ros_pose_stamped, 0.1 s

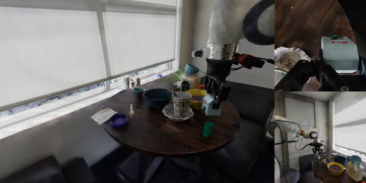R 447 108 141, 0 0 -100, -68 73 0, 51. Camera 307 623 401, 68 -62 -39, -69 -72 -6
pose: {position: {x: 0.4472, y: 0.1076, z: 0.1411}, orientation: {x: 0.368, y: -0.930, z: 0.000, w: 0.000}}
gripper: {position: 0.0515}

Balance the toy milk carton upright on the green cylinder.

pose: {position: {x: 0.4552, y: 0.1366, z: 0.1358}, orientation: {x: 0.346, y: -0.938, z: 0.000, w: 0.000}}
gripper: {position: 0.0117}
